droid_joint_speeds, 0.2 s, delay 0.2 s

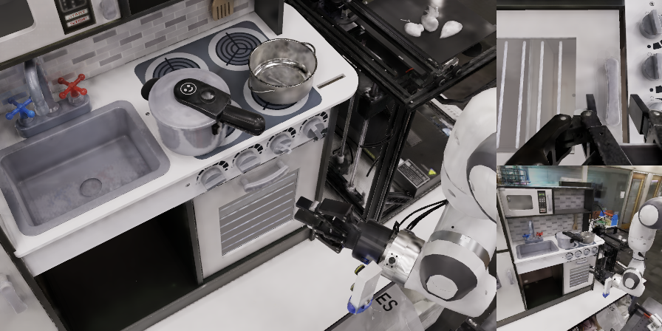R joints -1 27 -13 -155 151 86 -87, 533 -10 380, 96 29 0, 0 0 100, 38. Camera 163 470 1344, 43 -40 -81, -68 -73 0

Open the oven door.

[0.02, 0.03, 0.07, 0.17, 0.14, 0.14, 0.02, 0.56]
